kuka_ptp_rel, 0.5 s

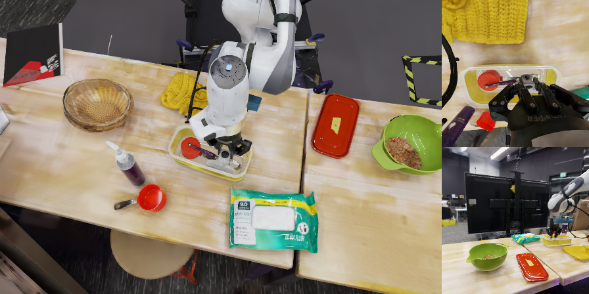R joints -15 -9 -1 -138 0 130 7, 456 -128 48, 1 0 -100, 38 92 1, 34. Camera 835 -153 821, -46 1 -89, 3 100 0

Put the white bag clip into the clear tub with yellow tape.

PTP_REL {A1 0.23, A2 -0.23, A3 -0.23, A4 -0.25, A5 -0.09, A6 0.10, A7 0.07}
GRIP(5.3)
